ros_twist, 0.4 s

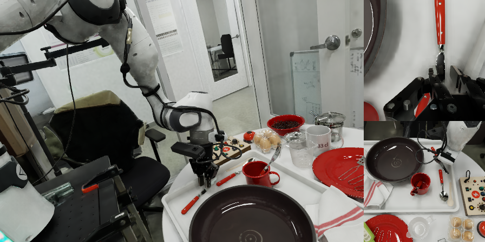R 474 152 34, -26 -8 -96, -31 95 0, 29. Camera 240 -475 551, 31 88 -35, 87 -41 -27

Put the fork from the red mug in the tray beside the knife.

twist: {linear: {x: 0.025, y: -0.020, z: 0.104}, angular: {x: 0.02, y: -0.10, z: -0.07}}
gripper: {position: 0.037}
